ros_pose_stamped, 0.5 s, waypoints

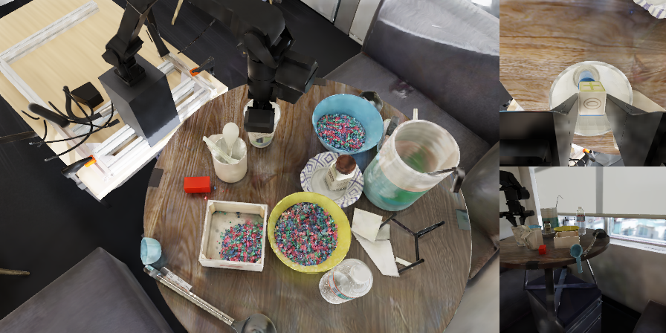R 421 87 108, 3 2 -100, 59 -81 0, 25. Camera 703 -281 744, -30 34 -89, 75 66 1
pose: {position: {x: 0.4205, y: 0.0873, z: 0.1075}, orientation: {x: -0.951, y: -0.308, z: -0.015, w: 0.003}}
gripper: {position: 0.0250}

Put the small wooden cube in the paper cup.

pose: {position: {x: 0.4210, y: 0.0887, z: 0.0997}, orientation: {x: -0.951, y: -0.309, z: -0.016, w: 0.004}}
gripper: {position: 0.0402}
